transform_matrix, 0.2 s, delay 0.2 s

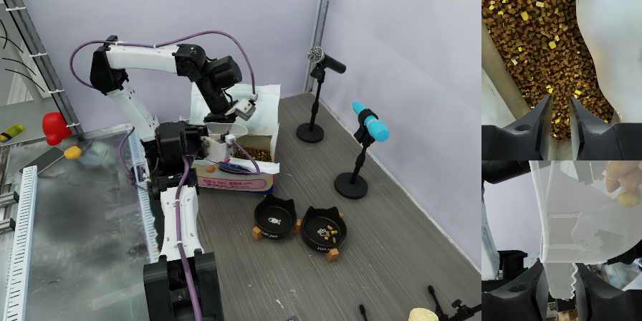R 86 113 312, 47 86 -19, 4 -23 -97, 26. L 213 170 200, 31 -38 -87, -75 -66 3, 15. Camera 8 -529 843, 24 65 -72, 94 -34 0
right matrix: 0.881 0.038 0.471 0.086 -0.451 -0.231 0.862 0.113 0.142 -0.972 -0.186 0.312; gripper: 0.026
left matrix: 0.590 -0.747 0.306 0.213 -0.644 -0.664 -0.379 0.170 0.487 0.026 -0.873 0.200; gripper: 0.015

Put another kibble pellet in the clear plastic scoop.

right matrix: 0.881 0.039 0.472 0.086 -0.452 -0.230 0.862 0.113 0.142 -0.972 -0.185 0.312; gripper: 0.000
left matrix: 0.598 -0.732 0.325 0.216 -0.633 -0.681 -0.368 0.169 0.491 0.015 -0.871 0.165
